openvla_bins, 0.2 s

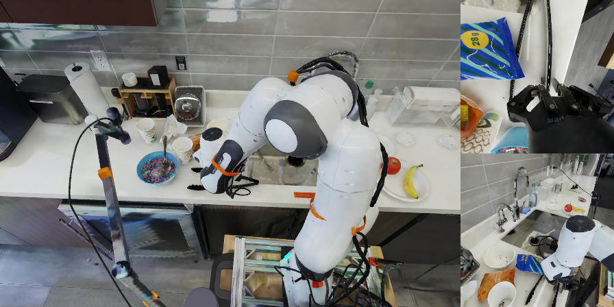R -61 150 1081, 0 62 78, 4 78 -62, 30. Camera 1131, 0 -62 -78

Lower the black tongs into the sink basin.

128 128 128 128 128 128 78
